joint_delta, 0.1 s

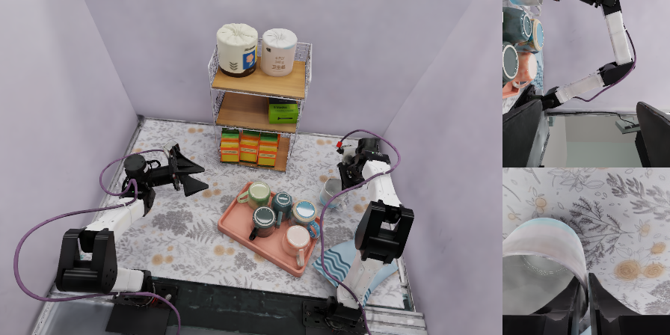R joints -7 115 97 -53 -9 -24, 430 -351 95, 34 11 -94, 32 -95 1, 5. L joints 2 81 42 40 72 -91, 308 149 268, 37 -93 0, 2 0 100, 90. Camera -115 -27 968, 56 4 -83, 10 -99 3

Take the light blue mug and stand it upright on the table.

R500507461550498515495
